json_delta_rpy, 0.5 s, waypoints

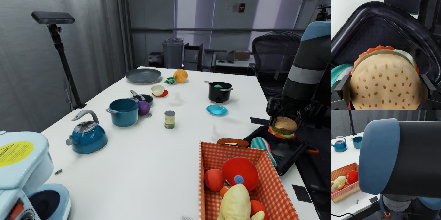R 271 -37 94, 0 -1 -100, -99 -13 0, 63. Camera 503 538 425, 26 -82 -50, -95 -30 0

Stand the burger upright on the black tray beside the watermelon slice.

{"arm": {"position": {"x": -8.0, "y": 7.3, "z": -39.4}, "rotation": {"roll": 0.3, "pitch": 0.3, "yaw": 0.1}, "grip": 0.27}}
